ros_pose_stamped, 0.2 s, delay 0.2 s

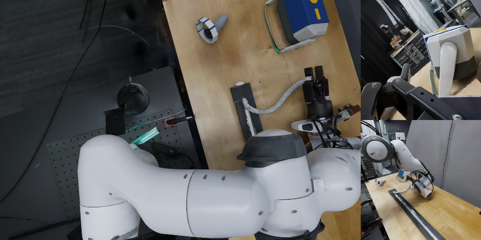R 633 196 95, 7 99 13, 74 4 -67, 88. Camera 181 98 900, -1 4 -100, 97 -24 -2
pose: {position: {x: 0.6327, y: 0.1959, z: 0.0950}, orientation: {x: -0.611, y: -0.246, z: -0.328, w: 0.677}}
gripper: {position: 0.0880}

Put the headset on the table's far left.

pose: {position: {x: 0.6332, y: 0.1864, z: 0.1341}, orientation: {x: -0.624, y: -0.264, z: -0.318, w: 0.664}}
